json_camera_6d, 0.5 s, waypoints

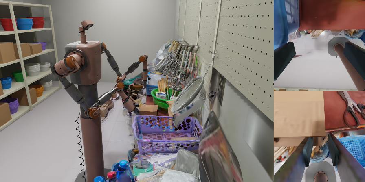R 19 196 1705, 63 77 14, -20 34 -92, 25. L 85 -60 2082, 1 93 37, -9 37 -93, 78. Camera 819, 0 -94 -34
{"right": {"position": [0.019, 0.196, 1.705], "rotation": [0.752, -0.549, -0.365, -0.201, 0.335, -0.920], "gripper": 0.025}, "left": {"position": [0.085, -0.060, 2.082], "rotation": [0.996, 0.026, -0.089, -0.092, 0.366, -0.926], "gripper": 0.078}}

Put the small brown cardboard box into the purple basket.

{"right": {"position": [0.035, 0.215, 1.709], "rotation": [0.754, -0.548, -0.363, -0.198, 0.337, -0.920], "gripper": 0.025}, "left": {"position": [0.083, -0.058, 2.081], "rotation": [0.996, 0.026, -0.089, -0.092, 0.365, -0.926], "gripper": 0.078}}
